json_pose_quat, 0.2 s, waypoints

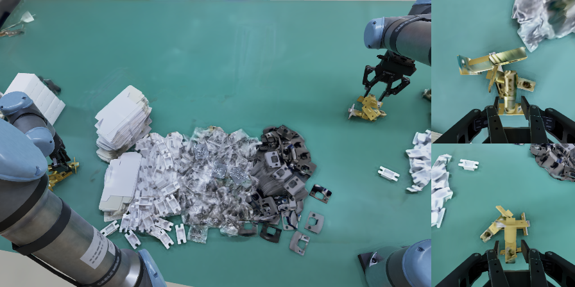R 539 -536 59, -27 29 -92, 58 81 9, 45. L 509 553 33, -10 10 -99, 97 24 -7, 44. Camera 4 4 868, 50 2 -87, -15 -98 -11
{"right": {"position": [0.539, -0.536, 0.059], "rotation": [0.176, -0.290, -0.935, -0.101], "gripper": 0.045}, "left": {"position": [0.509, 0.553, 0.033], "rotation": [0.071, -0.616, -0.784, -0.010], "gripper": 0.044}}

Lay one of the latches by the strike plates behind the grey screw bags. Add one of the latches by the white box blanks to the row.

{"right": {"position": [0.538, -0.535, 0.057], "gripper": 0.005}, "left": {"position": [0.509, 0.553, 0.031], "rotation": [0.075, -0.616, -0.784, -0.010], "gripper": 0.005}}
